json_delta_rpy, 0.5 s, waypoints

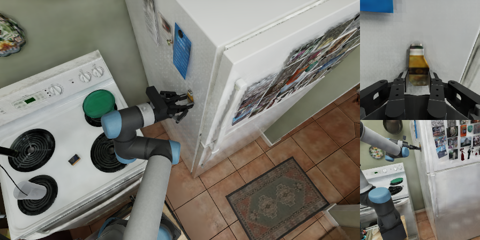R 433 235 429, 90 -28 -34, -29 -96 1, 31. Camera 152 13 1058, 30 28 -91, 67 -74 0

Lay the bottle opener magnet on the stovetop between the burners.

{"arm": {"position": {"x": -95.0, "y": 66.9, "z": -40.4}, "rotation": {"roll": 7.3, "pitch": 9.0, "yaw": 11.0}, "grip": 0.00}}
